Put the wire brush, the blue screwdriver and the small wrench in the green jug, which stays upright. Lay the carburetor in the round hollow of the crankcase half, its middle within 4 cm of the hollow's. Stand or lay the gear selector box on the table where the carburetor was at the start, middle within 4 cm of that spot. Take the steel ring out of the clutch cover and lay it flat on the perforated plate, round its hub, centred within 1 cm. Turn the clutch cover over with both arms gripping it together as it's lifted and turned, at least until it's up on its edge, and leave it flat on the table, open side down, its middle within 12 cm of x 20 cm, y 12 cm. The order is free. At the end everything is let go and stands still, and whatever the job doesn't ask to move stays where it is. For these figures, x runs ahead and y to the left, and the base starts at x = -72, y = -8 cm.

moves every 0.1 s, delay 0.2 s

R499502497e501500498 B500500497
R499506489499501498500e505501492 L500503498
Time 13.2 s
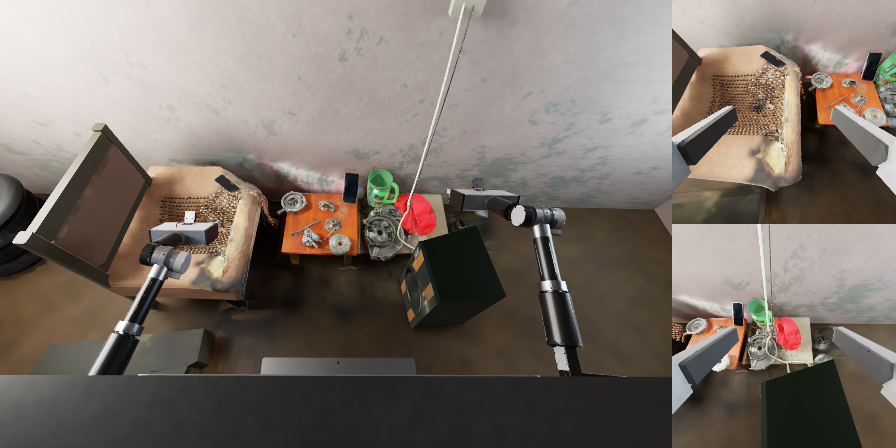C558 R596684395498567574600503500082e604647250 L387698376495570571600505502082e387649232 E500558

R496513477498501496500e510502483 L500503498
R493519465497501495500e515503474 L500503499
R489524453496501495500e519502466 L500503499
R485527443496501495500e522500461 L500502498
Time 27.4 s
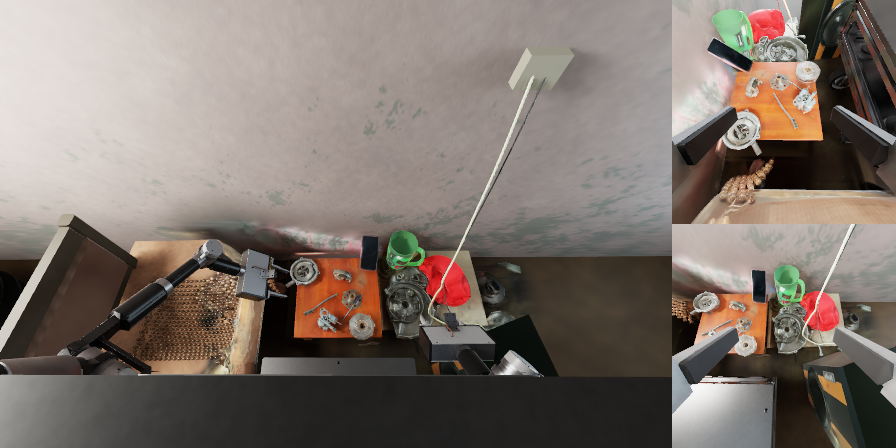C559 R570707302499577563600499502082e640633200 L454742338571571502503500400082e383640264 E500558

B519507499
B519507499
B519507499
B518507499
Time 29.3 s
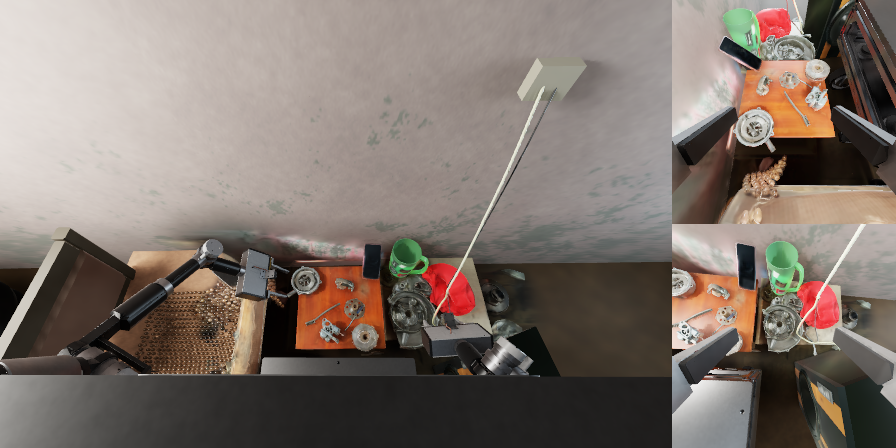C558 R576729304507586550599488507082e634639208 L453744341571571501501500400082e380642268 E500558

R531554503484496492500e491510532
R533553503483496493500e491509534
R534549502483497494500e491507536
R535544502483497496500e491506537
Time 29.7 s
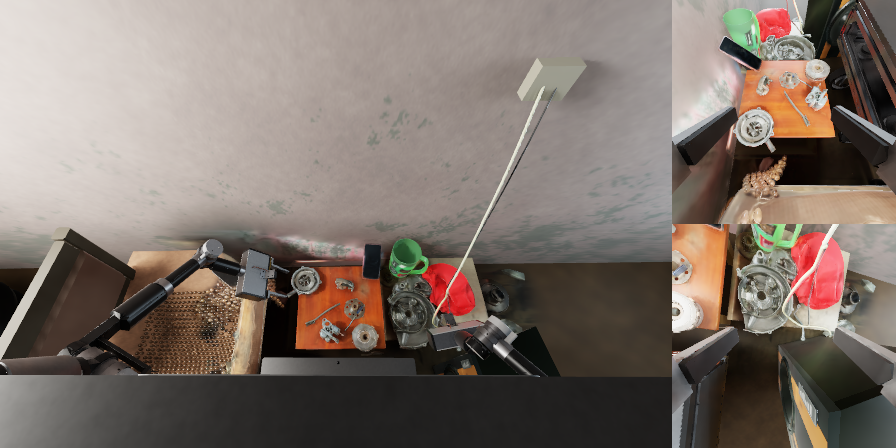C558 R590753304515595528596479518082e631643221 L453744341571571501501500400082e380642268 E500558

R534538501483498498500e491504538
R532532502484499499500e491503538
R529526503485499500500e490501538
R526520503486500501500e490499537
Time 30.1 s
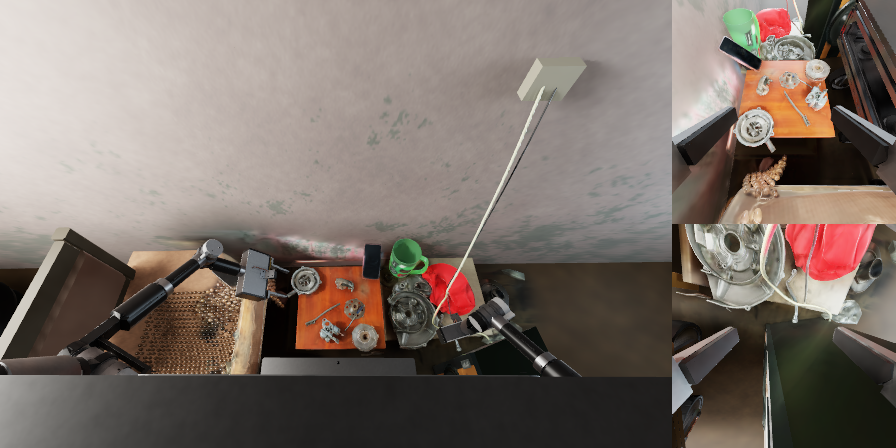C558 R604770303518598503595482527082e627645236 L453744341571571501501500400082e380642268 E500558

R523515504488501502500e491498535
R520511505490501503500e492497533
R517507505491501504500e493496530
R514504505493502504500e494495526
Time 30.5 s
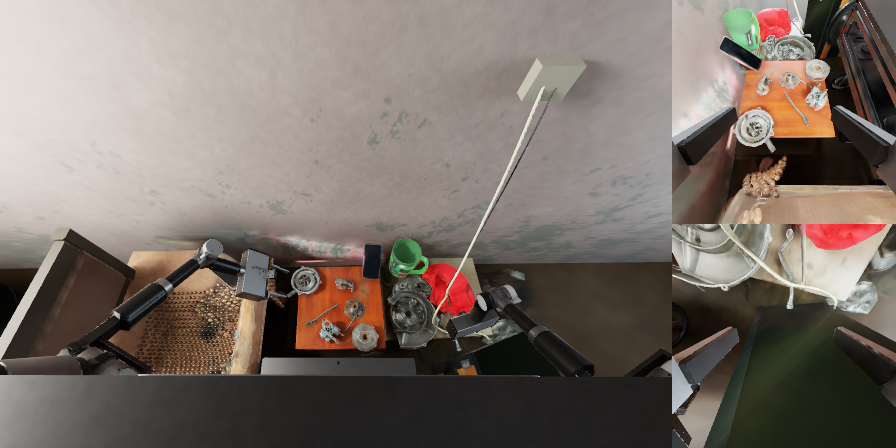C558 R614777304515598485595490529082e623644251 L453744341571571501501500400082e380642268 E500558

R511501505495502503500e494496522
R509500504496501503500e495496518
R505500504497501503500e496497514
R503500503e497498509
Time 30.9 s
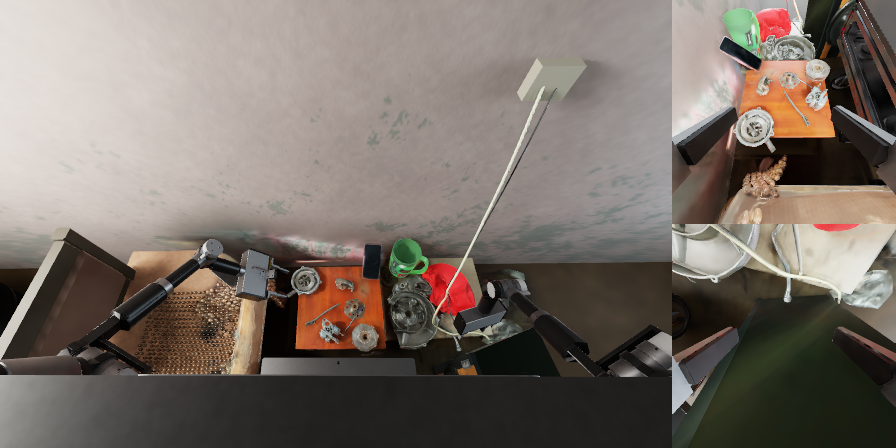C558 R619778305509597476596498528082e621643260 L453744341571571501501500400082e380642268 E500558

Re499499503
hold
hold
hold
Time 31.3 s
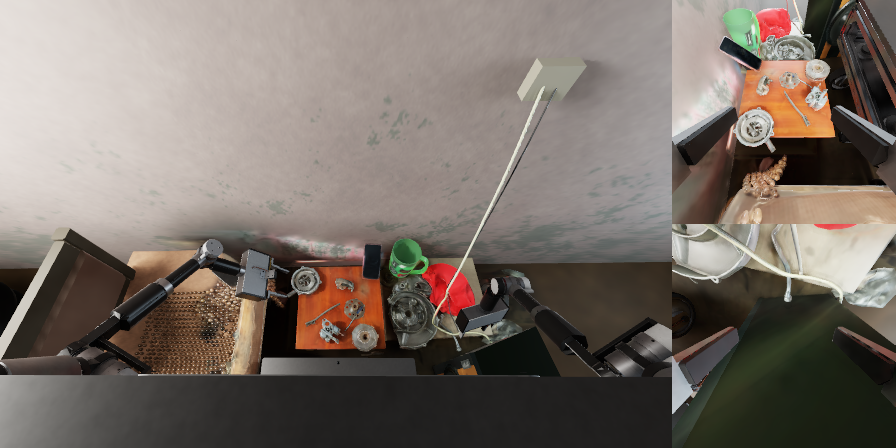C558 R620778305507596475596500527082e620642262 L453744341571571501501500400082e380642268 E500558

hold
R500506499500500500460
R501511498500500500460
R501513498500500500479
R500513498500500500490
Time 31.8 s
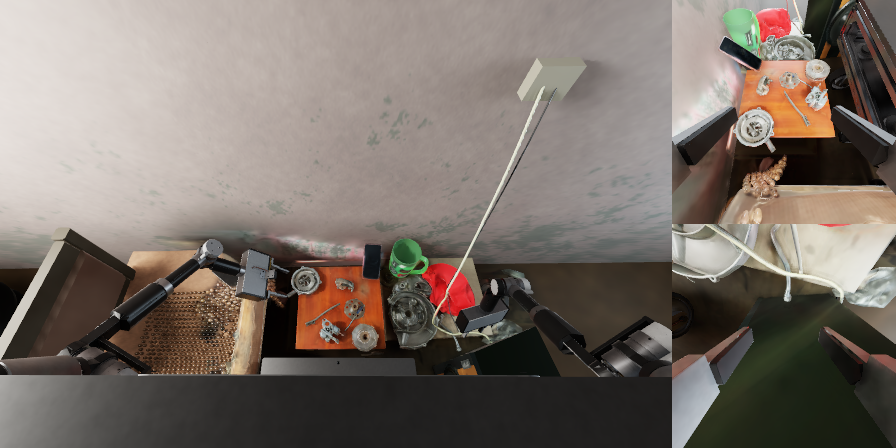C558 R620781305507596474596500527046e618642264 L453744341571571501501500400082e380642268 E500558

R499510499
R500510499
R500512499
R498512499
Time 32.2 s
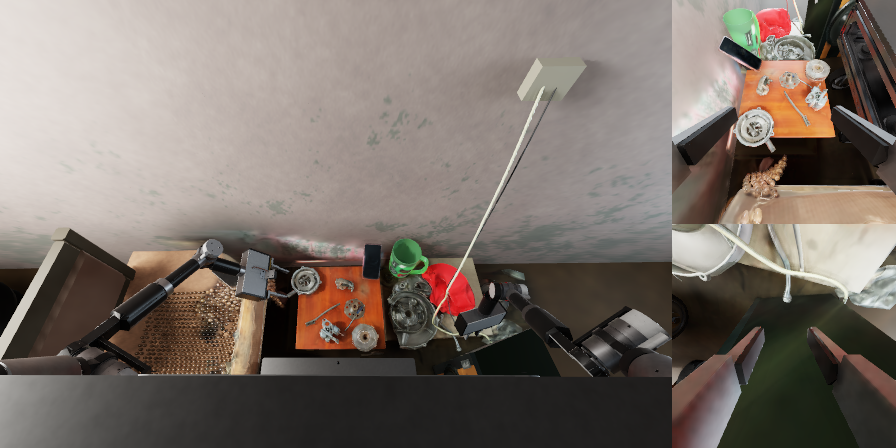C558 R622786304508596474596500527036e611642269 L453744341571571501501500400082e380642268 E500558

R500515498
R501515498
R501515498
R501513498 L501497499
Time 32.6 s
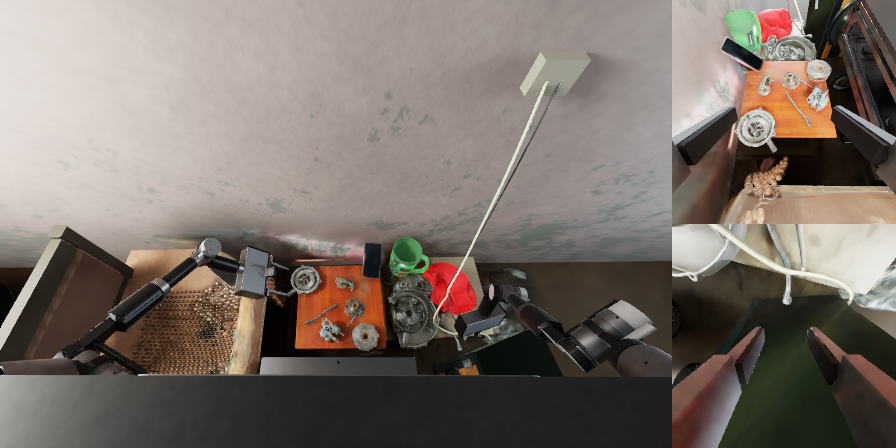C559 R622790299508596474596500527036e608643269 L454742338571571501501501400082e379644262 E500558

R501513498 L501496499
R497513500e507518492 L500495500
R501516499e513522487 L499497500
R505516495 L500497500
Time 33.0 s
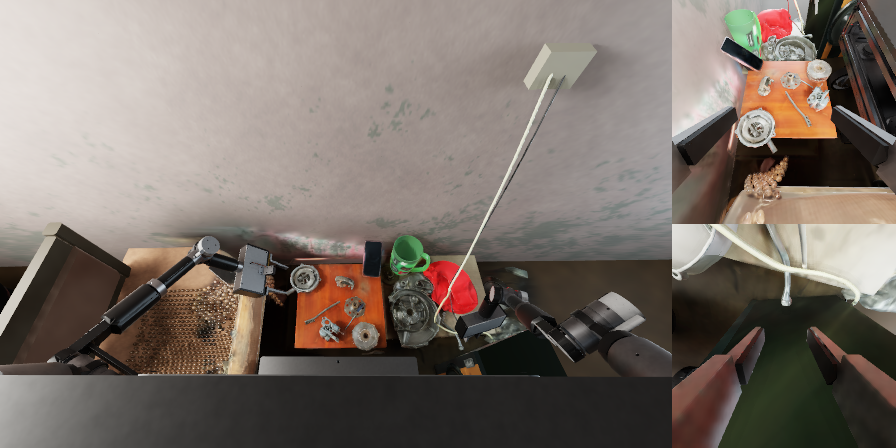C558 R622789303507597475596500527036e607641275 L455736340571571502502501400082e379643263 E500558

R502515497 L501496500
R501515498 L500495499
R501514498 L500495499
R502514497 L500495499
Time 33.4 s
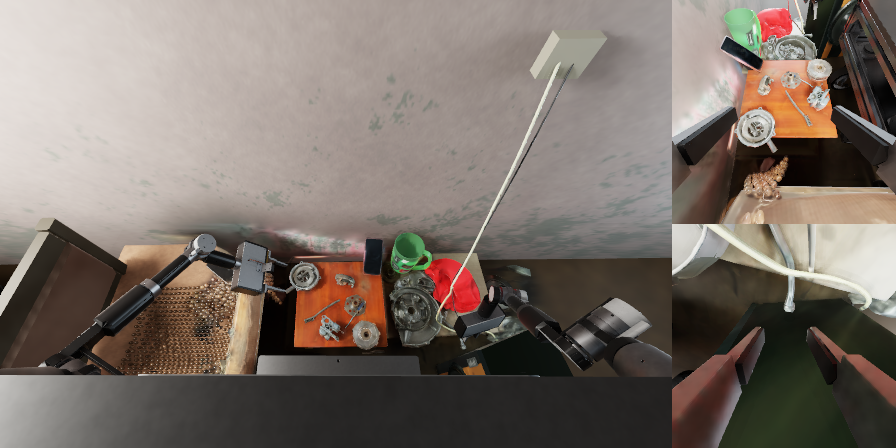C559 R625790300507596475596500528036e610643270 L456732338571571502502501400082e377644259 E500558

R502514497 L501494500
R501513498 L500495500
R501512498 L500495499
R501511498 L500495500
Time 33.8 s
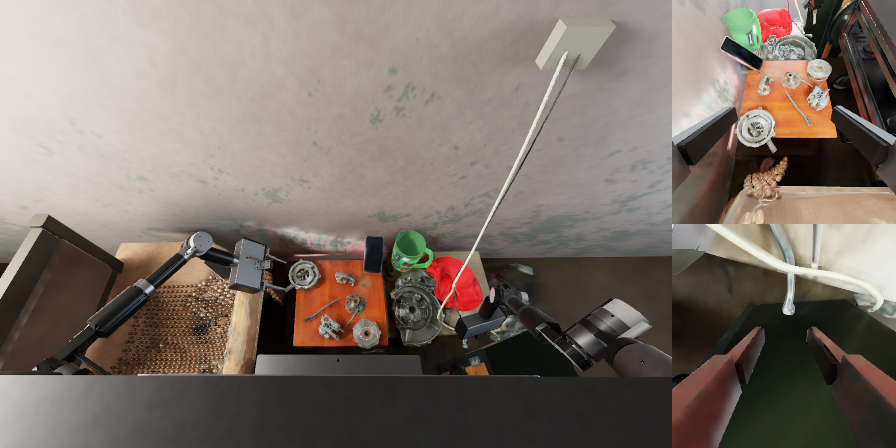C558 R627791299507596475596500527036e612643271 L458727340571571501501501400082e376644260 E500558

R501510498 L500495500
R501509499 L500496500
R501508499 L500496500
R501508499 L500496500
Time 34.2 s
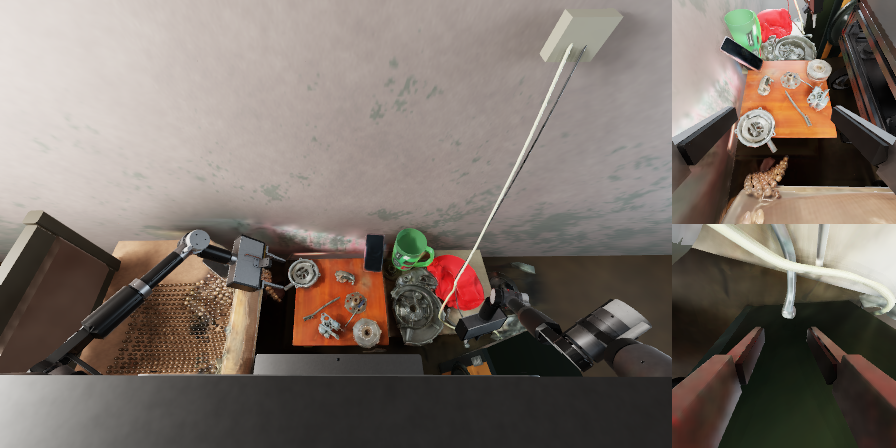C559 R623791297507596475596500528036e607643269 L453724337571571502502501400082e371644255 E500558

R498506500 L500496500
R499506500 L500498500
R500506499 L500497500
R501506500 L500498500
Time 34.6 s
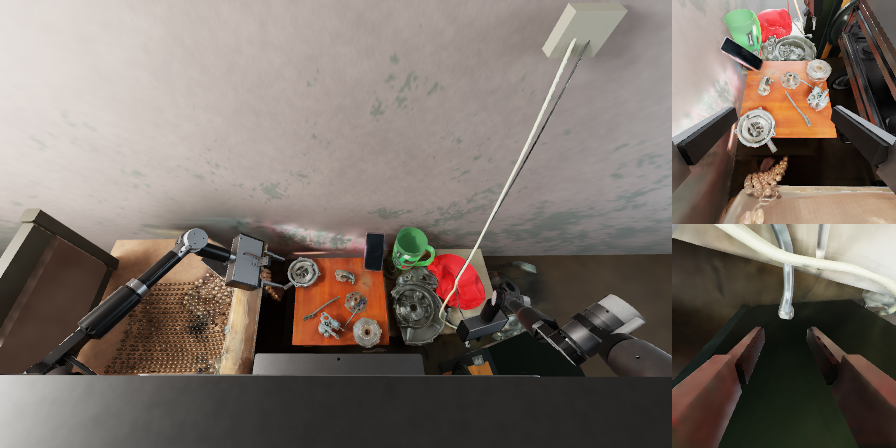C559 R624787295508596475596500528036e606638270 L453716335571571502503501400082e371639252 E500558

R501505499
R500505499 L500498500
R501506499
R501505499
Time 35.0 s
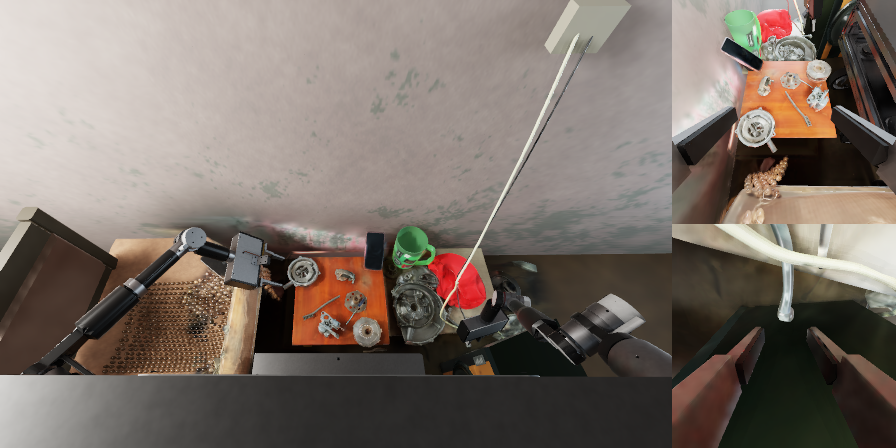C559 R624792296507596475596500527036e604642272 L453719339571571501501501400082e368643258 E500558

R500505499
R500506499 L500498500
R501506499
R501505499
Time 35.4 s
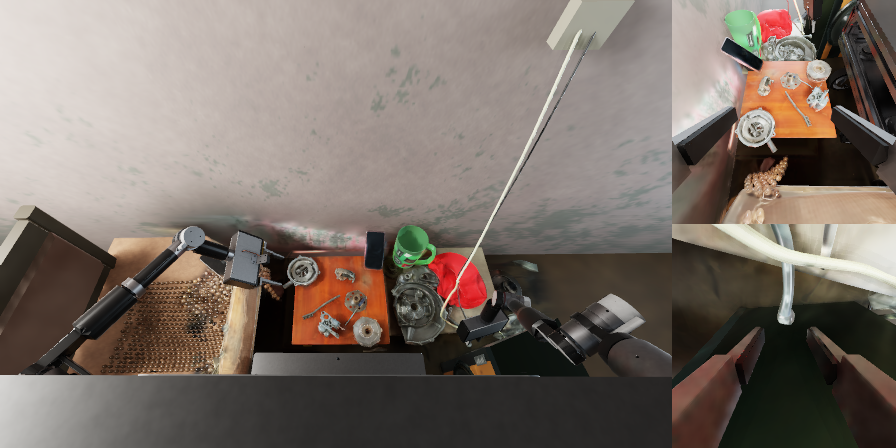C559 R624792296507596475596500527036e604642272 L453717339571571501501501400082e368643257 E500558

R500503500 L500498500
R500501500
hold
hold
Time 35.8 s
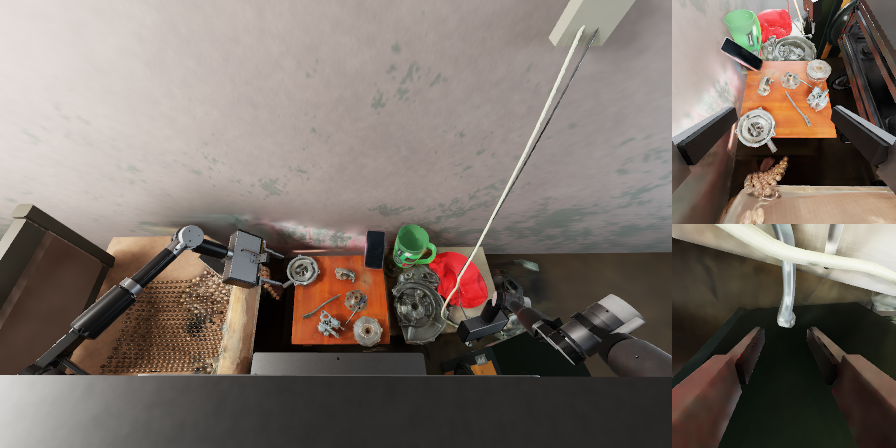C558 R626791298508596475596500528036e607641274 L454715339571571502502501400082e370642257 E500558

hold
hold
hold
hold
